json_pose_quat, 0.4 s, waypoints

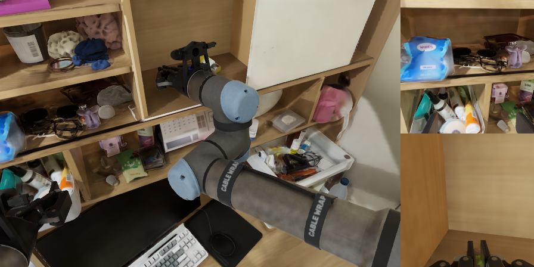R 715 -181 735, 96 21 -19, 21 -98 0, 12. L 461 169 701, 94 -14 -30, -15 -99 0, 87. Camera 55 19 1109, 68 -32 -66, -43 -90 0
{"right": {"position": [0.715, -0.181, 0.735], "rotation": [0.068, -0.768, -0.081, -0.631], "gripper": 0.012}, "left": {"position": [0.461, 0.169, 0.701], "rotation": [0.042, 0.804, -0.060, 0.590], "gripper": 0.087}}

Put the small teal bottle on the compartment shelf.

{"right": {"position": [0.724, -0.184, 0.723], "rotation": [0.065, -0.773, -0.076, -0.627], "gripper": 0.003}}
